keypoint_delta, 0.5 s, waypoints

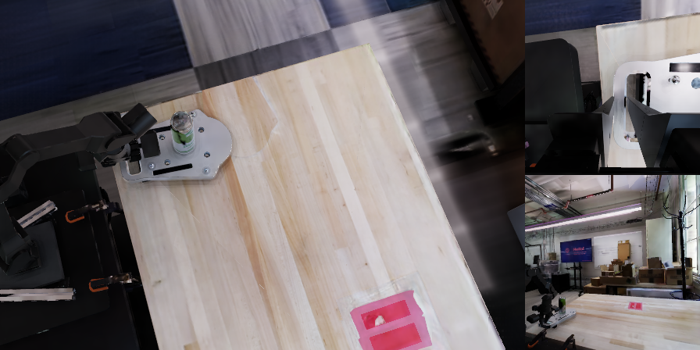R -347 1231 431, -15 97 19, 96 10 25, 16. Camera 1281, 0 96 30, 100 0 0

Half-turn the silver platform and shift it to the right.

R572501411521505426493505451
